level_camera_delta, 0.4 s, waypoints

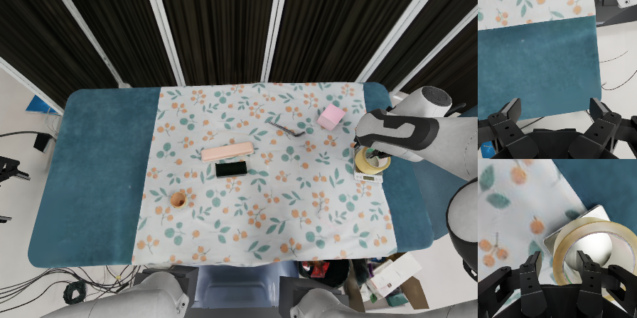R 473 776 338, 0 100 0, 77 0 -64, 44. L -494 530 109, 0 100 0, -13 0 -99, 85. Camera 836, 2 93 36, 100 -2 0

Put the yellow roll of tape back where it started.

R500500500500500500460
